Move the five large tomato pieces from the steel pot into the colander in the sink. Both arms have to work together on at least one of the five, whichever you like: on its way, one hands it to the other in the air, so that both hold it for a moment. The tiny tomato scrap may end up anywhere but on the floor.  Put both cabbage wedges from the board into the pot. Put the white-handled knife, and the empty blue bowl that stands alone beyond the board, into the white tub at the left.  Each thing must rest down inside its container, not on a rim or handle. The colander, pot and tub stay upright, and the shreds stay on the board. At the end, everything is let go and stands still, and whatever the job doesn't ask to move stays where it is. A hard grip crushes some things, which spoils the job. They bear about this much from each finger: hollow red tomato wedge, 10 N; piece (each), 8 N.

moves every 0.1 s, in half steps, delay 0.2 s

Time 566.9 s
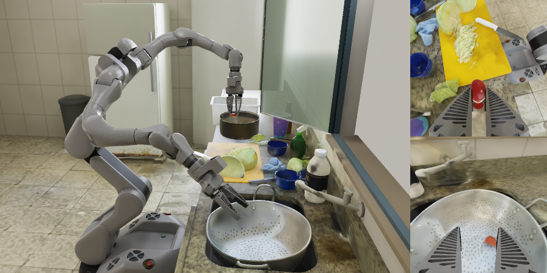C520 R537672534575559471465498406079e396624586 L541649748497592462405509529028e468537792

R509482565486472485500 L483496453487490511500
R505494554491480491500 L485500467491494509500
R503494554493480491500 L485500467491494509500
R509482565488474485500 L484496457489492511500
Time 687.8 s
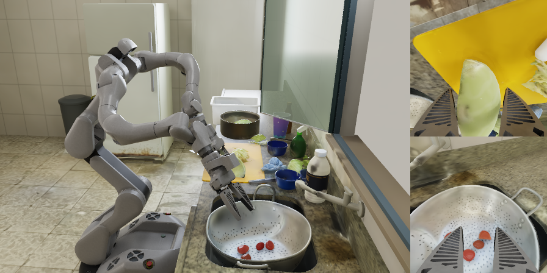C520 R538675527553574458439499421069e420622590 L533685635555580478536501593113e475566722

L502510504
hold
hold
hold
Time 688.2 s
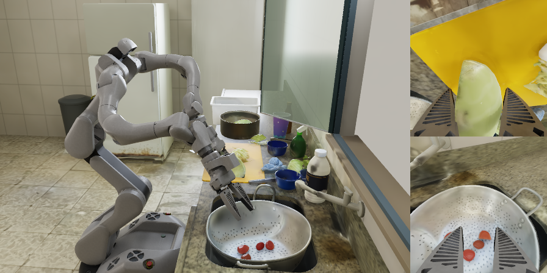C520 R538675527553574458439499421069e420622590 L534687636555581479536500593113e475568723

L501502506500500500460
L503500512500500500460
L506500518500500500460
L500502520500500502460
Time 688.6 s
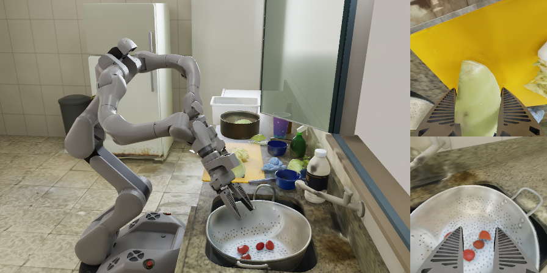C520 R538675527553574458439499421069e420622590 L535686637556580479536500593077e476568724

L502502522500500502460e515504525
L502502518502500500460e512508521
L502504516502500500460
L499506514
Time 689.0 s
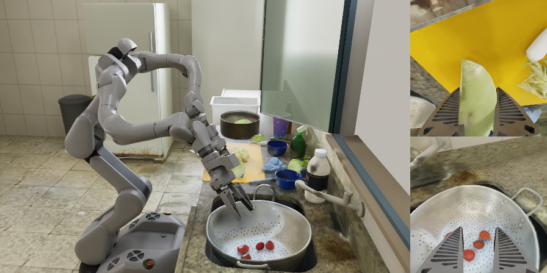C520 R538675527553574458439499421069e420622590 L535686639555580478536501593075e478567727

L502504516
L502504518
L502504518
L501504512
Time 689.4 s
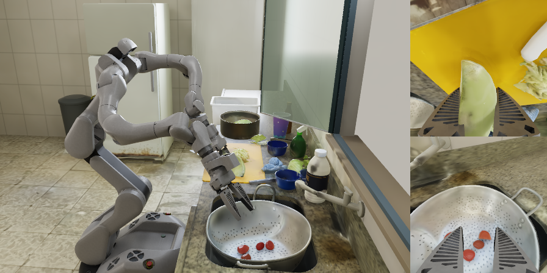C520 R538675527553574458439499421069e420622590 L536686641555580478537500593074e479568729

L501502508
L501502506
L501502506
L501502506
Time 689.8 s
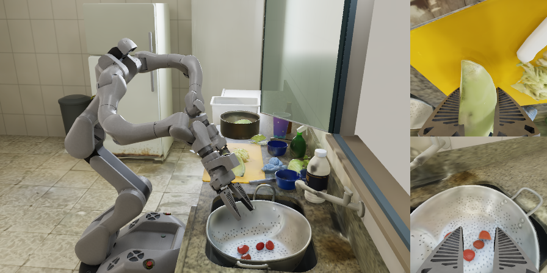C520 R538675527553574458439499421069e420622590 L536686642555580478537500593074e479566730

L500502504
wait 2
L502478502
L502456502
L508430515498498500490
L511418531496496498490
L518436554498494496490
L521460564497494494490
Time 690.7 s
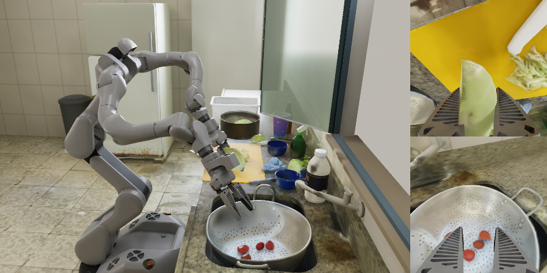C520 R538675527553574458439499421069e420622590 L536676646555581479536501593074e480561735

L521474572498494496490
L517478547498496496490
L519476546500494496490
L518478556500494498490
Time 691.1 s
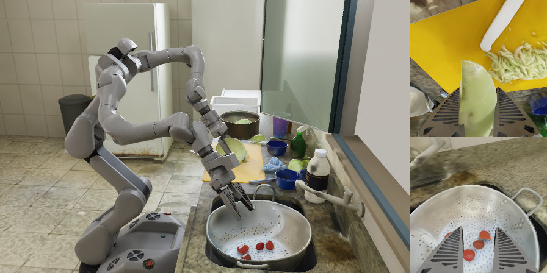C520 R538675527553574458439499421069e420622590 L539671658557580480532501595074e482555746

L523476570502492498490
L519478546
L519478544500496498490
L520478556500494498490e492470537
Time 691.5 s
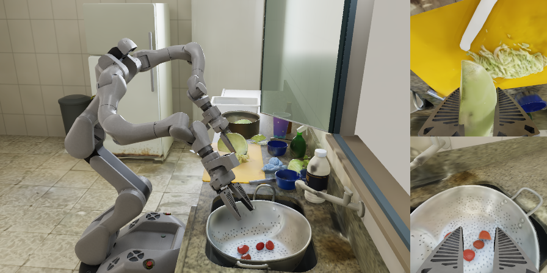C520 R538675527553574458439499421069e420622590 L541669670558580483529499596074e482552754

L521474568500492498490e490466543
L514474541
L514476543500494500490
L516478557502494502490
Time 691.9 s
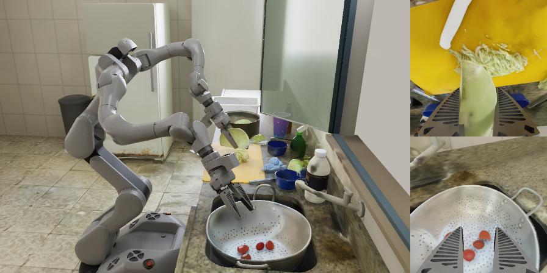C520 R538675527553574458439499421069e420622590 L544665682559580487524498597074e481547762

L517476569502492500490
L513480545
L511480545500494500490
L514476559502492500490
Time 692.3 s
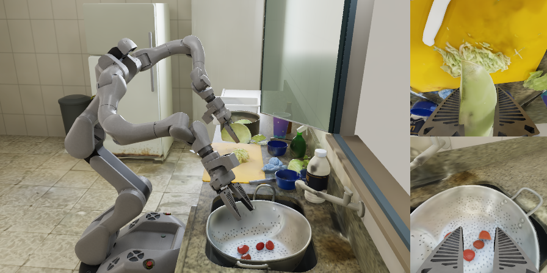C520 R538675527553574458439499421069e420622590 L546663693559580490520497598074e479544769

L515474571502492502490
L511480547
L511480545500494500490e482476524
L508478556502492500490e481474526
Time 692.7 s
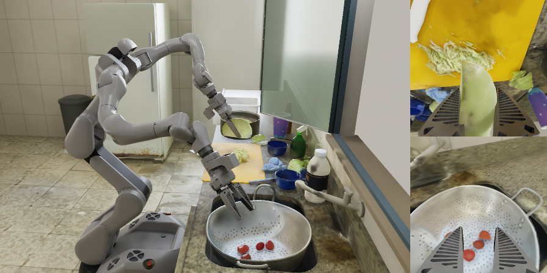C520 R538675527553574458439499421069e420622590 L548660705558581495516495599074e476541776

L515468565502490500490
L510476543500494500490
L507480548500492500490
L506478560502490502490
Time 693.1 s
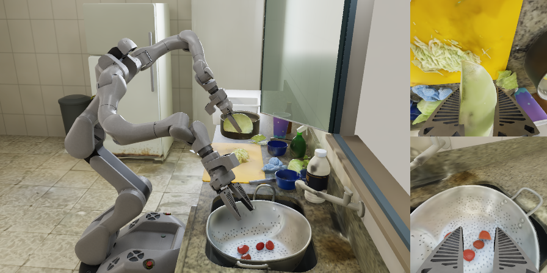C520 R538675527553574458439499421069e420622590 L550657715558582498511494599074e473538781

L509474571502490502490
L511478545500494500490
L509478545500492500490
L506478560502490502490e476482523
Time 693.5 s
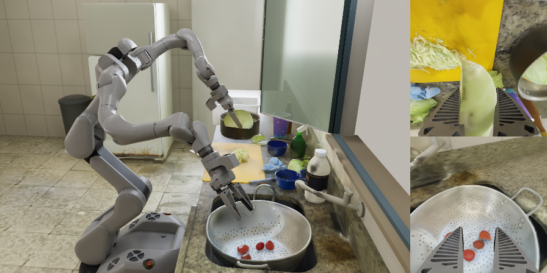C520 R538675527553574458439499421069e420622590 L551654727556582503504493600074e469536788

L508476574502488502490e473480527
L510476543500492500490
L510478543500492500490
L506480560502490500490
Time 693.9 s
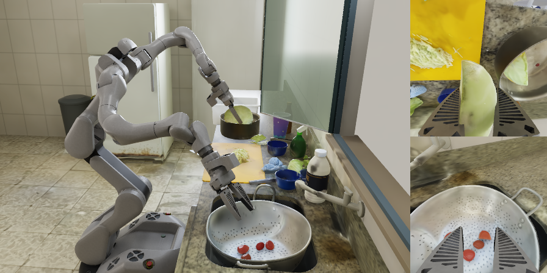C520 R538675527553574458439499421069e420622590 L551651739555583508498492600074e466534793

L508478574502486500490
L507482548500492500490
L505486548500492502490
L504486562500488502490e480488516
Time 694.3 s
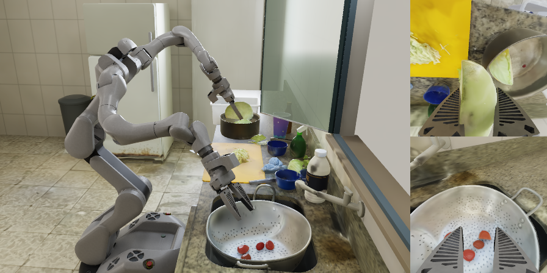C520 R538675527553574458439499421069e420622590 L551649750553584513492490599074e462533797

L506484576502486500490e476486517
L509480545500492498490
L508484543500492500490
L504492560500488502490
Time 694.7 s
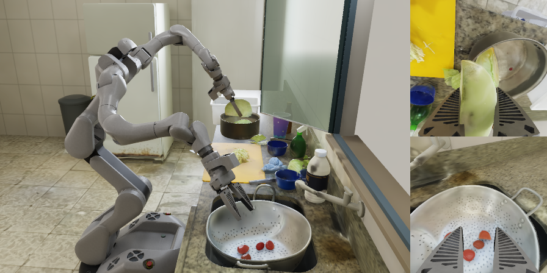C520 R538675527553574458439499421069e420622590 L551648762550585517485489598074e458532801

L504492576502486502490
L503490550502490500490
L503490550502490500490
L503494564502488500490e485490508
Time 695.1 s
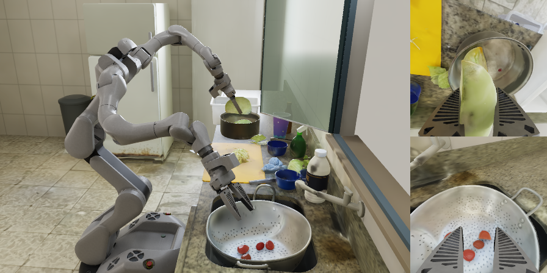C520 R538675527553574458439499421069e420622590 L551648774547585522477487597074e456532804

L501494572502486500490e482488506
L506484544500492498490
L508486535500492498490
L504492536500492500490
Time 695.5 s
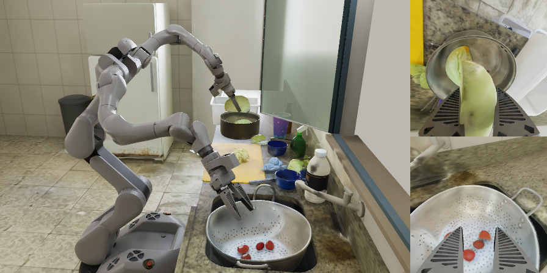C520 R538675527553574458439499421069e420622590 L550648785545585527470486594074e454532805

L502494536500492500490
L501494530
L503494526500496500490e496492496
L504492522502496500490e499490492
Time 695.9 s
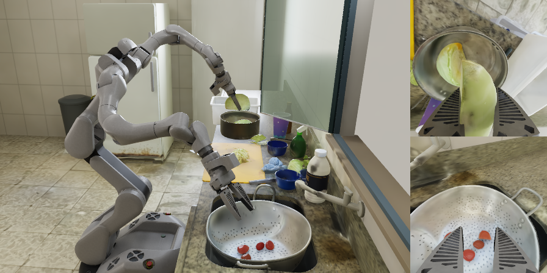C520 R538675527553574458439499421069e420622590 L549648791543586528467486593074e452532806

L507488513
L505492512
L503494512500496500490
L505494512
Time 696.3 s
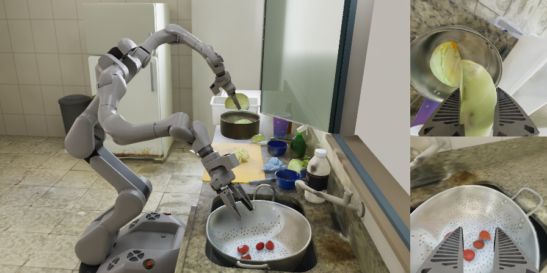C520 R538675527553574458439499421069e420622590 L549648794542586530465485592074e452531806

L503494512
L503496510
L505494506
L506492503
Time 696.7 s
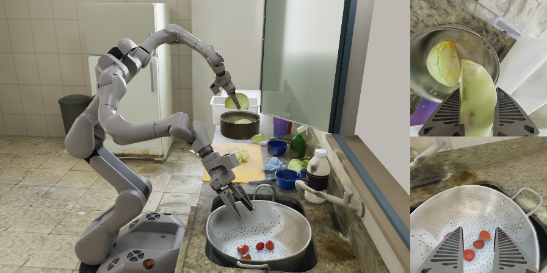C520 R538675527553574458439499421069e420622590 L549648796541586530464485592073e451531807

L506494501
L506494501
L506494501
L504494500
L504496500
L504498500
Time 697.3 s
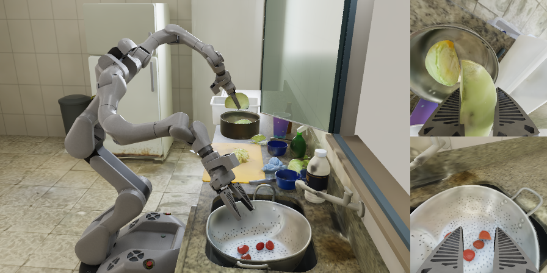C520 R538675527553574458439499421069e420622590 L549647797541586531464485592073e451531807

hold
hold
hold
hold
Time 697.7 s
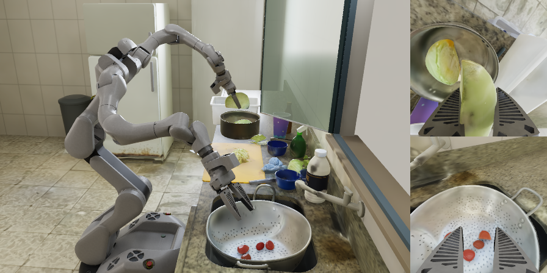C520 R538675527553574458439499421069e420622590 L550647797542586530464485592073e452532807

L506518503505500491490
L513538507508500483490
L500566500503498492490
L493578495
L492570497e523540506
L492570499e521544508
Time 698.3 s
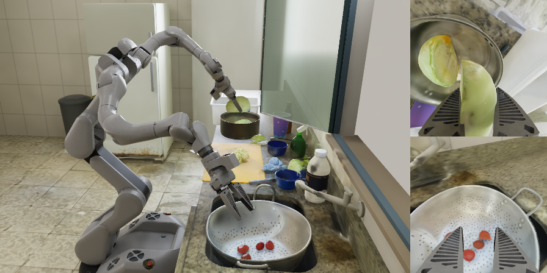C520 R538675527553574458439499421069e420622590 L552658797548581533462484591073e455537808

L488576501
L488572501
L496542498
L498532500
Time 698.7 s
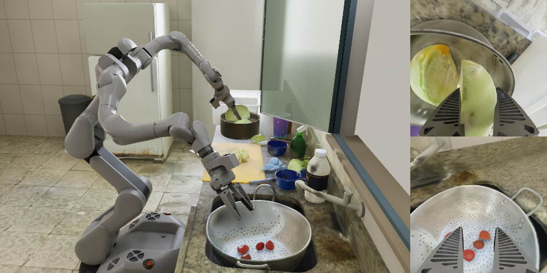C520 R538675527553574458439499421069e420622590 L550671797547582533462484591073e460543808

L502530500
L498532502e507524505
L500526502e505522508
L493526507
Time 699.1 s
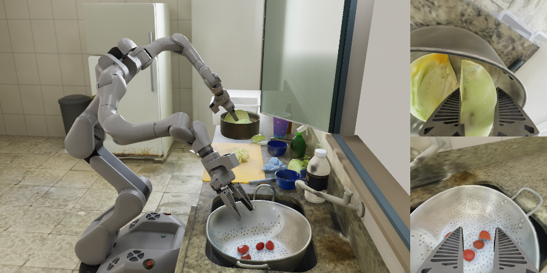C520 R538675527553574458439499421069e420622590 L551676796548582533463485592073e462547807

L494520505
L500512502
L500512502
L502512502
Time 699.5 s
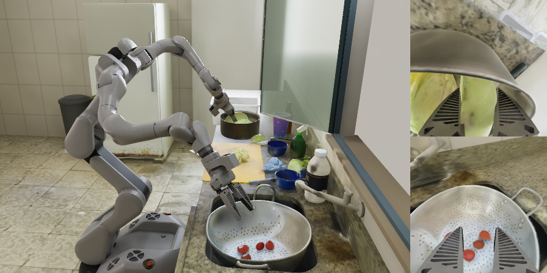C520 R538675527553574458439499421069e420622590 L550679797547582533462484591073e463549807

L500512502
L502508502
hold
hold
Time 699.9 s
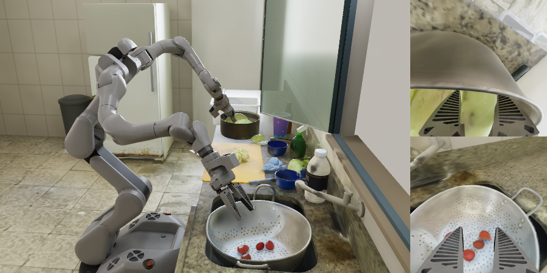C520 R538675527553574458439499421069e420622590 L550681797547582533462484591073e464550807

hold
hold
L500498500500500500515
L500500500500500500515
L500500500500500500514
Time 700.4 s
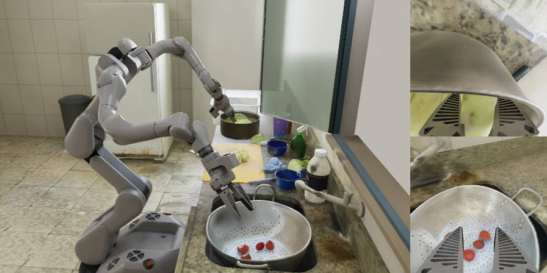C520 R538675527553574458439499421069e420622590 L550681797547582534462484591079e464551807

hold
hold
hold
hold
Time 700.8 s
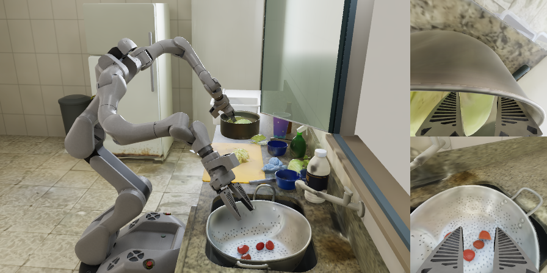C520 R538675527553574458439499421069e420622590 L550681797547582534462484591086e463550807

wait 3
L496478496
L489456493
L483430488
L482414484498498500500
L503406488488488499500
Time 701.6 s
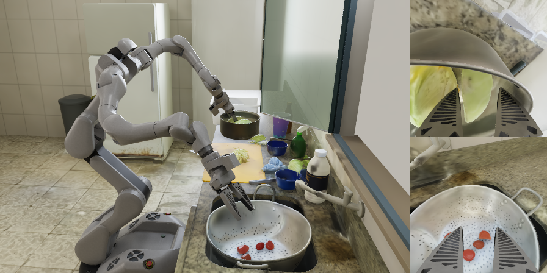C520 R538675527553574458439499421069e420622590 L549674796547581534462484591086e461547808

L519408492478478500500
L516430480474474501500
L498458462474474501500
L482480446474474503500
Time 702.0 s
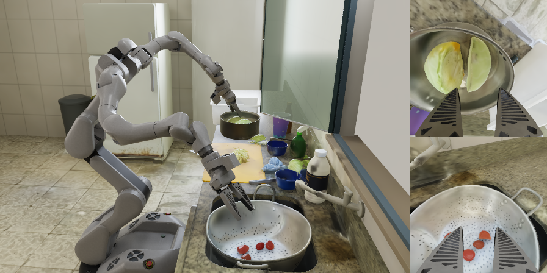C520 R538675527553574458439499421069e420622590 L551656791542586527450497586086e455541810

L475488436472474505500e501480488
L479498454482482504500e502478484
L485490453484484502500
L476492438478482504500
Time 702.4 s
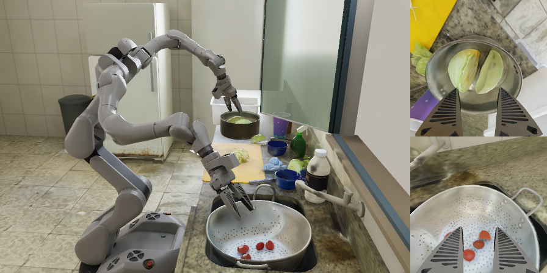C520 R538675527553574458439499421069e420622590 L548654782537591520437508578086e454538810

L479496448482484504500
L473504451482484504500
L468504439479480506500e503488490
L473502449482484506500e503484486
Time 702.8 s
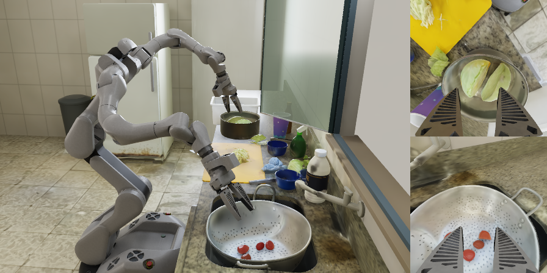C520 R538675527553574458439499421069e420622590 L543652769533594511427518566086e454536808

L479498450484484504500
L471504437478480504500
L474506446482484504500
L471514451482484506500
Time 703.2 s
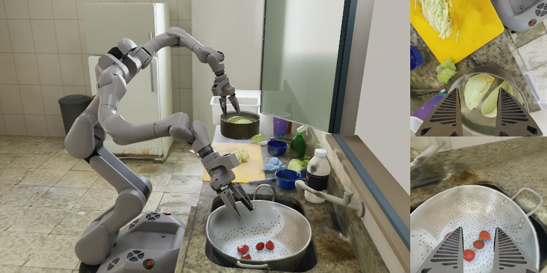C520 R538675527553574458439499421069e420622590 L539652758530595502419524554086e455536807

L468516439479480506500
L471516451482484506500
L469520453483484508500
L466520441477480508500
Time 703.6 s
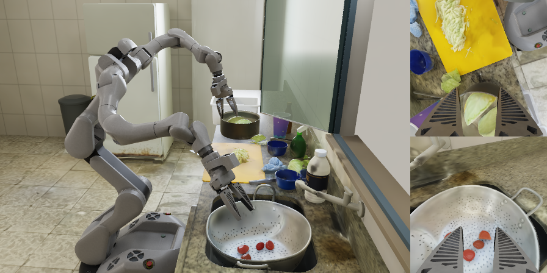C520 R538675527553574458439499421069e420622590 L535653748528596494414528542086e455537808

L469520455482484506500
L467522455483482508500
L464522441479478508500
L469522457483484508500
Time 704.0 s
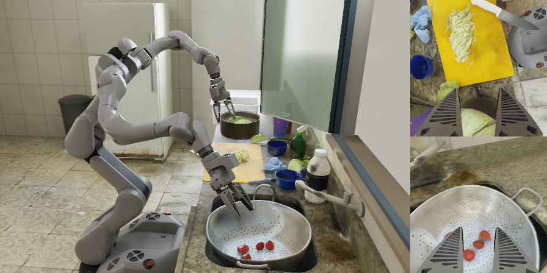C520 R538675527553574458439499421069e420622590 L530655737526595484408529527086e456540809

L466524459483484508500e503532514
L462522446479480508500
L462526462485484510500
L462526462483484510500
